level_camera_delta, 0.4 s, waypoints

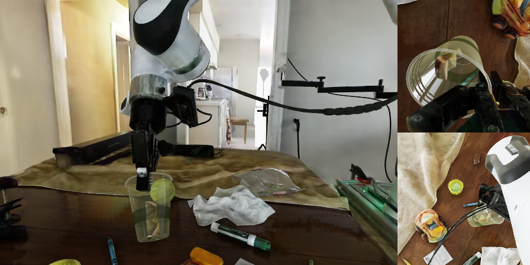R -103 167 407, 2 84 -54, -4 -54 -84, 13. Camera 283, 0 17 99, 100 0 0

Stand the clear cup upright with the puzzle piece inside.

R511501471539499502501
